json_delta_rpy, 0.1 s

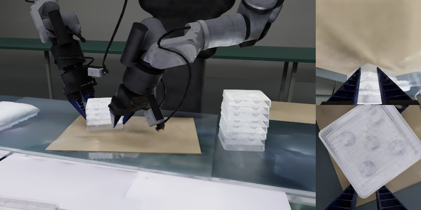R 236 -256 28, 7 42 -91, 99 -17 0, 33. L 279 -140 29, -23 -42 -88, 88 -47 -1, 36. Camera 942 138 318, -92 -23 -31, -24 97 1

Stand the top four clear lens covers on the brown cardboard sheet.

{"right": {"position": {"x": 0.6, "y": -0.6, "z": -1.8}, "rotation": {"roll": 0.0, "pitch": 0.0, "yaw": 0.2}, "grip": 0.30}, "left": {"position": {"x": 0.7, "y": -0.8, "z": -1.8}, "rotation": {"roll": 0.0, "pitch": -0.1, "yaw": -0.1}, "grip": 0.31}}
